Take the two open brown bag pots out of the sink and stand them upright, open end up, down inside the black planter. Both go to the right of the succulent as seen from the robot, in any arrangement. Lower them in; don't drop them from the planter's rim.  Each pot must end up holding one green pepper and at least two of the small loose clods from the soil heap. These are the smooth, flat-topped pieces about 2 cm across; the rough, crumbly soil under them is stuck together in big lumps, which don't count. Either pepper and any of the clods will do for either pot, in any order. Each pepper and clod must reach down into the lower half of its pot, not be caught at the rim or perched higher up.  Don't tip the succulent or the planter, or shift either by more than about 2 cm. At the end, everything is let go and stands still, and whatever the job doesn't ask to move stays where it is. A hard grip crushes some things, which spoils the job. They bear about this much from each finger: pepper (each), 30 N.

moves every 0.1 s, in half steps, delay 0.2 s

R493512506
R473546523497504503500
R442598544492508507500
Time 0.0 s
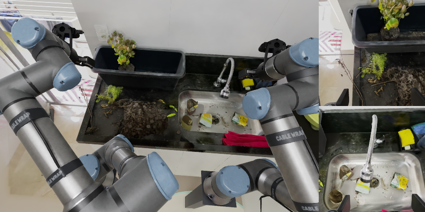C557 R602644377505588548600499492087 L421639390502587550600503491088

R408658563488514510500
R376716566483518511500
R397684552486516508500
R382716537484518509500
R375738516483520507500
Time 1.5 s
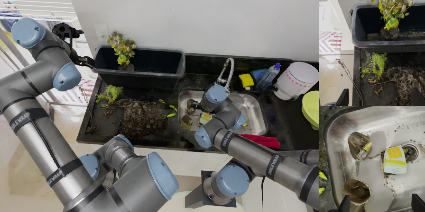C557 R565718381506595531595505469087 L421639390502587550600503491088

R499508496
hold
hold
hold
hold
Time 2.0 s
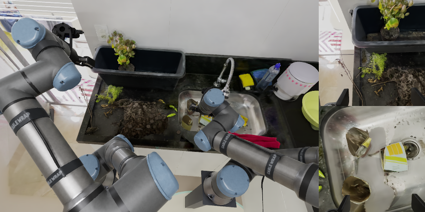C557 R565721379506595531595504468087 L421639390502587550600503491088

hold
R496506501493508504500
R489528497479526513500
R475554493457554523500
R464580492439582533500
R457596494424604537500
R454596501421608536500
R462580505434594530500
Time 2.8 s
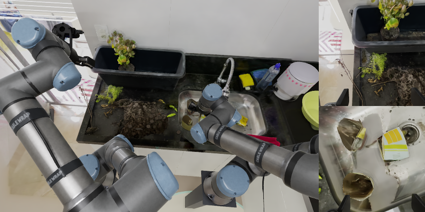C557 R562727378503599515587505451087 L421639390502587550600503491088

R473554506454566520500
R485532505472542512500
R493516504485522507500
R497506503492510502500
R499502502496506501500
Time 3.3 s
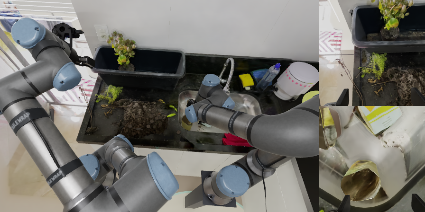C557 R557738378489598486558495419087 L421639390502587550600503491088

hold
hold
hold
hold
hold
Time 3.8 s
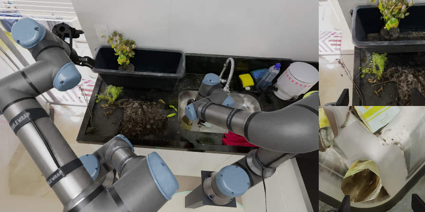C557 R557738379488598484555493417087 L421639390502587550600503491088

hold
R499512498501496502460
R501524496501494504460
R500536494503490503460
R501544489502490506490
R501548489504490505461
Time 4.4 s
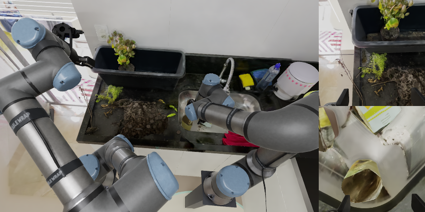C557 R557739379487598484556494417080 L421639390502587550600503491088

R499550490502490506476
R499550490502490506486
R499548490501490504486
R499548490501492504500
R497546490501494502500
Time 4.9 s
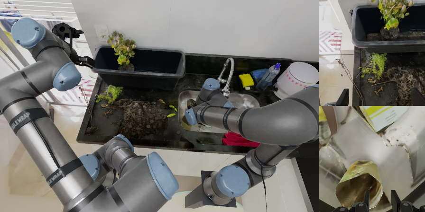C557 R557746378486598485560497420034 L421639390502587550600503491088

R497544490
R495540491
R495536491
R494534493
R494530493
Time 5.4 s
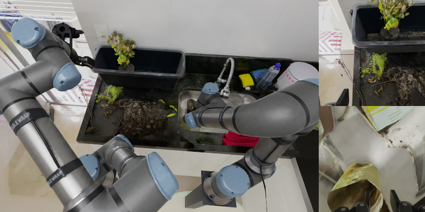C557 R556753377485598485562498422033 L421639390502587550600503491088

R494528495
R496524495
R496520495
R498514494500500500467
R499510496500500500467
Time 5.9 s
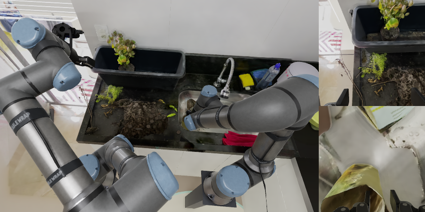C557 R556757376485598485562498422033 L421639390502587550600503491088

R499506496500500500467
R499504498
R499502498500500500482
R499502498500500500493
R499502498500500500493
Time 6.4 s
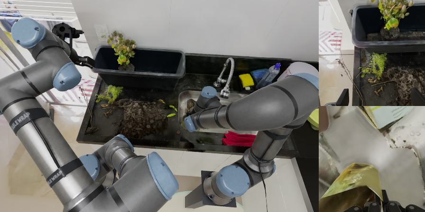C557 R556758376485598485562498422006 L421639390502587550600503491088

R499500498500500500493
hold
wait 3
R500488500
R500476500
R501464502
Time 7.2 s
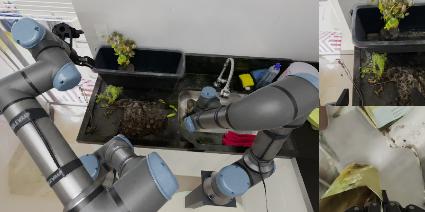C557 R556758375485598485562498422006 L421639390502587550600503491088

R499462502
R497470505
R497480505
R497488505
R497492505
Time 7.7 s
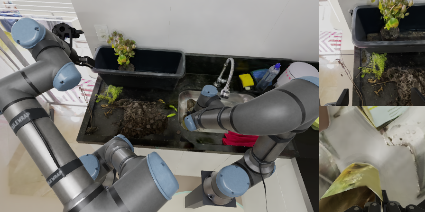C557 R556755375485598485562497422006 L421639390502587550600503491088

R497496505
R499496504
hold
hold
hold
